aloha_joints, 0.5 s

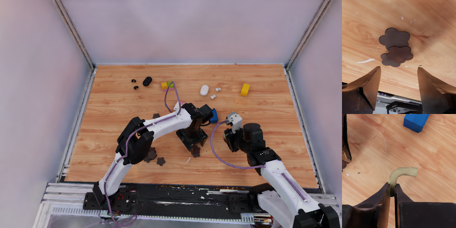R joints 15 52 24 -9 -15 -12, 253 -204 95, 68 44 -59, 55 -84 1, 9. L joints -53 132 108 -65 0 -88, 238 -73 36, 0 -2 -100, 57 -82 1, 53. Camera -144 -19 973, 51 6 -86, 2 -100 -5
[-0.924, 2.302, 1.887, -1.140, 0.006, -1.529, 0.58, 0.259, 0.905, 0.411, -0.158, -0.261, -0.202, 0.10]

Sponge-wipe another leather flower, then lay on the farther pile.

[-0.922, 2.304, 1.842, -1.086, 0.006, -1.530, 0.58, 0.259, 0.905, 0.411, -0.158, -0.261, -0.202, 0.00]
